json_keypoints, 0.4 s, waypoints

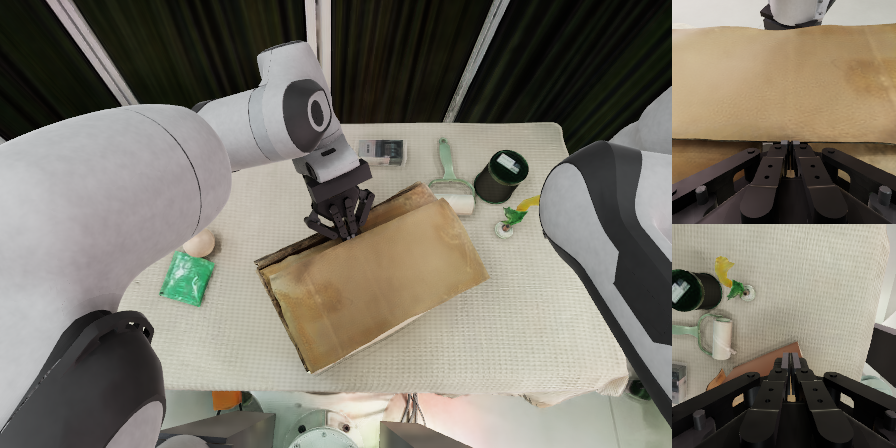R 406 -322 302, 0 0 -100, -98 -18 0, 1. L 410 -28 182, -57 -35 -74, -51 86 0, 1. Camera 175 -14 869, 36 2 -93, 6 -100 0
{"right": {"points": [405.5, -321.9, 421.9, 416.6, -320.4, 301.9, 395.6, -324.3, 301.9]}, "left": {"points": [478.7, 13.0, 271.1, 404.5, -19.3, 181.8, 415.5, -37.6, 181.9]}}

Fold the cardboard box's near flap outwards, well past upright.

{"right": {"points": [405.6, -322.2, 421.9, 415.8, -320.8, 302.0, 396.0, -324.5, 301.9]}, "left": {"points": [429.6, -10.4, 349.0, 355.7, -42.9, 259.6, 365.9, -60.1, 259.7]}}
